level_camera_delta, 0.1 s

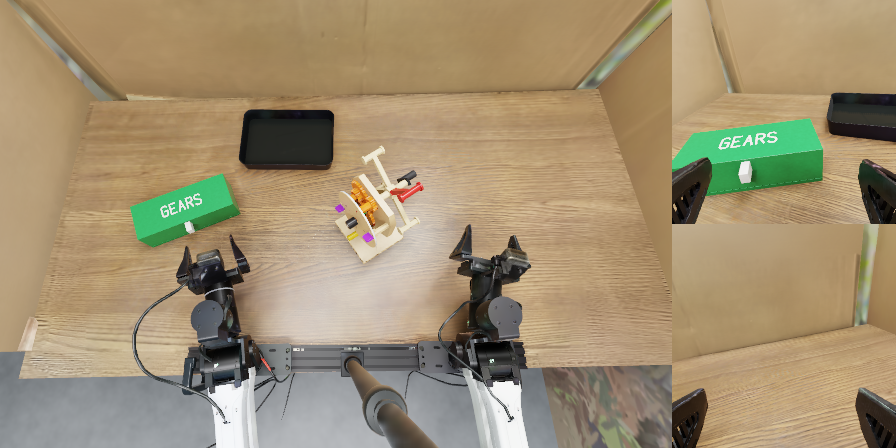R 315 693 214, 21 -2 98, 97 10 -21, 90. L -280 716 197, -31 6 95, 95 11 30, 90. Camera 893, -1 94 33, 100 1 0

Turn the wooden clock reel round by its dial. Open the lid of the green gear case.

R494499499498498500460 L499501501500499496500
